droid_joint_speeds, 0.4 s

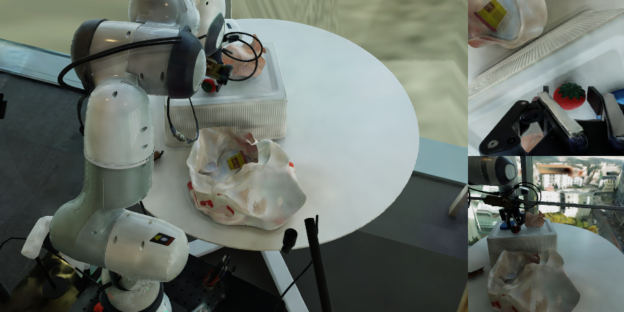R joints 14 20 4 -112 1 138 10, 608 194 188, 8 6 -100, -10 99 5, 54. Camera -307 -410 1200, 55 31 -77, 50 -87 1

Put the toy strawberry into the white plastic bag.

[-0.01, 0.00, 0.00, 0.00, 0.02, 0.00, -0.03, 1.00]
